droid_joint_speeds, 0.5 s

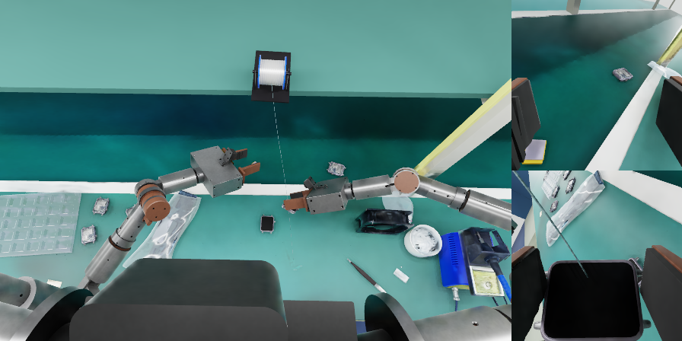R joints -62 39 31 -109 105 33 -9, 307 -133 128, -3 89 -46, 59 -36 -73, 49. L joints -83 -104 126 -114 -14 47 7, 418 -13 144, 44 -85 -30, -78 -53 34, 60. Camera 32 -39 953, 40 1 -92, 2 -100 0

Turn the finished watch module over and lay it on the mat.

[0.24, 0.17, -0.46, -0.07, -1.35, 0.00, -0.27, 0.47, -0.53, -0.06, 0.27, 0.55, 0.65, 0.81, -0.52, 0.18]
